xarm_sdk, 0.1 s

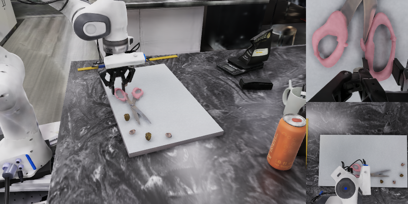R 359 59 33, -3 1 -100, -100 -3 3, 37. Camera 192 -803 553, 28 78 -55, 94 -34 0
arm.set_servo_cartesian([358.9, 58.8, 33.0, 178.5, 0.9, -88.4])
arm.set_gripper_position(362)

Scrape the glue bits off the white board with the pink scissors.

arm.set_servo_cartesian([306.4, 61.2, 33.7, 179.5, 1.1, -88.6])
arm.set_gripper_position(2)
